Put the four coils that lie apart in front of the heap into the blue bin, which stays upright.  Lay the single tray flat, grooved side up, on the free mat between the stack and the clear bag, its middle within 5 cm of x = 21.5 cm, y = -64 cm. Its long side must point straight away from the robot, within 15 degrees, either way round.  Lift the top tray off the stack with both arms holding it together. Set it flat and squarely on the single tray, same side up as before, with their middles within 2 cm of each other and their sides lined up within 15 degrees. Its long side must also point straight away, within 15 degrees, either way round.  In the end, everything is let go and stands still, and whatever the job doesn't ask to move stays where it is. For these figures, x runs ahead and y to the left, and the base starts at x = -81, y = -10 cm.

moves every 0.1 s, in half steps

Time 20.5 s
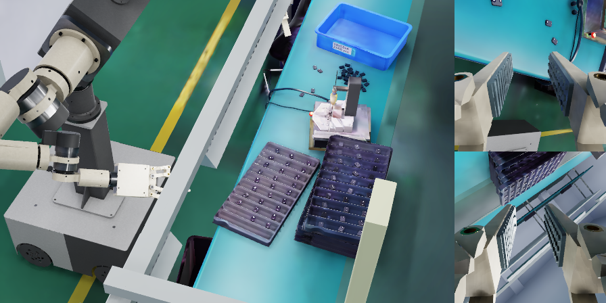C546 R468869570592532520504440580024e337817547 L548908778527577443497441419031e487816864 E500560

B519497501
B519497502
B519498502
B519498501
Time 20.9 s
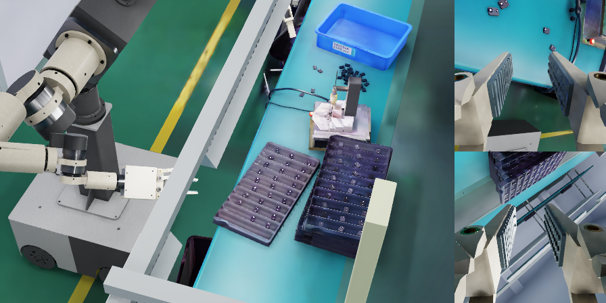C546 R473869568592532520504440580024e342817545 L552908776528577443498441419031e491816862 E500560

B520498501
B520497501
B520497501
B519497501
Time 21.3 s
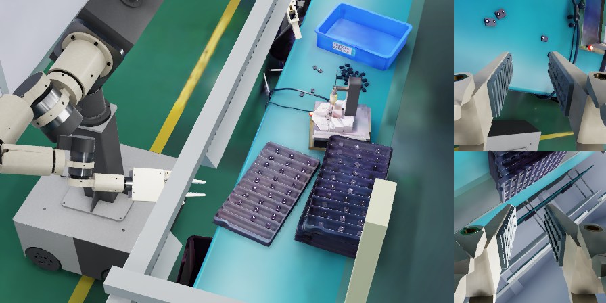C546 R478869566592532520503440580024e347817543 L556908774528577443498441419031e495816860 E500560

B519497501
B519498502
B519498502
B519498501
